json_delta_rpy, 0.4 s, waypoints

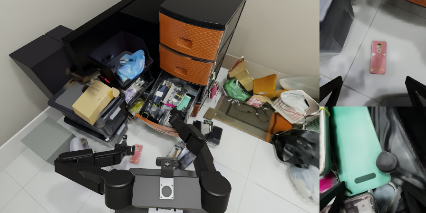R 665 -118 238, 73 -33 -60, -60 -73 -33, 87. L 329 283 269, 50 -5 -86, -9 -100 0, 96. Camera -103 17 1449, 57 3 -82, 4 -100 -1

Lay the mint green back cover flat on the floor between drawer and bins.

{"right": {"position": {"x": 4.2, "y": 7.3, "z": 2.3}, "rotation": {"roll": -0.1, "pitch": -0.2, "yaw": 0.9}, "grip": 0.88}, "left": {"position": {"x": 0.1, "y": -0.3, "z": -0.2}}}
